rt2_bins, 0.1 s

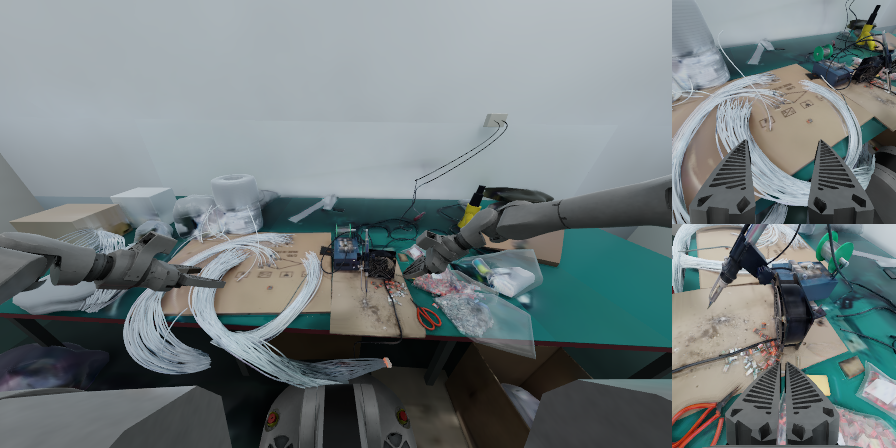R 433 -274 59, 31 45 -84, 91 -38 13, 7. L 333 419 144, 61 -36 -71, -50 -87 0, 119. Base. Camera -129 24 586, 88 -2 -47, -2 -100 1

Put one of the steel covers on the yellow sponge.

0 137 121 129 136 125 117 249 128 128 128 128 128 128 2 128 128 128
